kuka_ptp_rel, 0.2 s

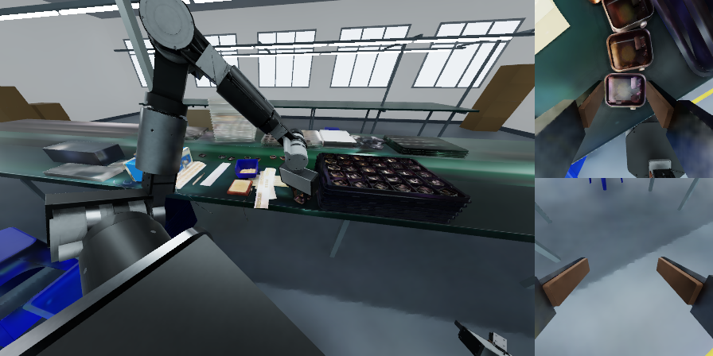R joints 111 -78 -86 -79 18 52 -9, 711 -447 -342, 76 4 -65, 3 -100 -2, 74. L joints -65 92 59 -112 -145 33 -51, 579 245 18, 30 -2 -95, -6 -100 0, 44. Torso joints 338. Base. Head 40 33. Camera 114 36 437, 64 54 -55, 64 -77 0

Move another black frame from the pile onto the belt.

L: PTP_REL {A1 -0.08, A2 -0.20, A3 -0.13, A4 0.14, A5 -0.07, A6 0.51, A7 0.07}
L: GRIP(32.3)
